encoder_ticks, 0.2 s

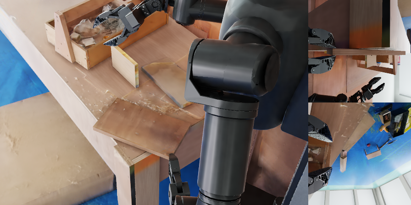R joints -24 -30 31 -97 41 14 42, 618 -130 217, 72 38 -58, 63 -2 78, 61. L joints 11 31 -52 -64 100 1 -59, 207 58 9, 64 -77 0, 0 0 100, 17. Camera -168 754 1037, 38 -60 -70, -84 -54 0
1772,1710,2396,939,2514,2212,2526,61,2168,2403,1456,1315,3189,2058,1376,17

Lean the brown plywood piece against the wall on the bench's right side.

1772,1710,2396,939,2514,2212,2526,60,2187,2393,1457,1308,3189,2034,1379,0
